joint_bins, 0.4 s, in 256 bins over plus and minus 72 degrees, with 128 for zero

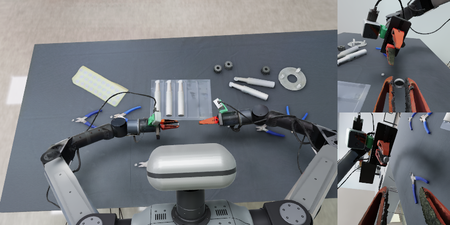R joints 12 130 -78 73 -35 -33, 395 -106 166, 0 98 -18, 27 -18 -95, 31. L joints -9 142 -81 -88 30 119, 396 8 173, -3 -100 -1, -100 3 3, 10. Camera 28 43 1165, 39 -1 -92, -7 -100 -2

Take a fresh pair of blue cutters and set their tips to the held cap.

139 112 122 93 105 113 100 123 124 135 156 121 79 0
